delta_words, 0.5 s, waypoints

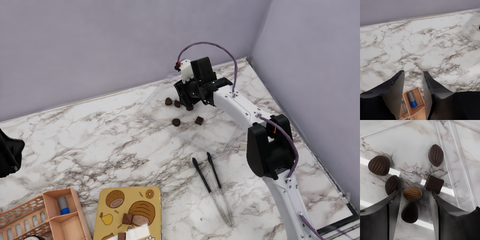R 25 734 560, -47 70 54, 76 1 65, 43. L -350 429 208, -14 42 90, 99 -1 15, 30. Camera 765, 0 85 53, 100 0 0

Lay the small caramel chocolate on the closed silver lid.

R left 4 down 6 near 3 tipaway 0 open 1 L right 0
